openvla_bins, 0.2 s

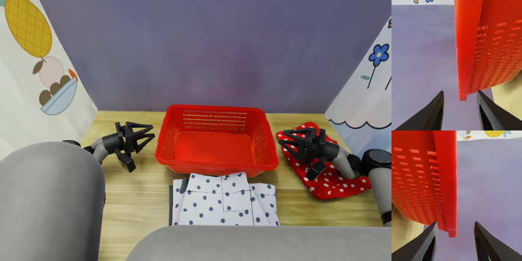R 273 23 592, -90 -32 30, 2 -70 -71, 40. L -144 5 612, 90 -31 30, 0 70 72, 36. Base. Camera 548, 0 -70 -71

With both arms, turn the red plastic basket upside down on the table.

126 128 130 127 130 127 114 132 126 129 129 128 127 103 128 128 128
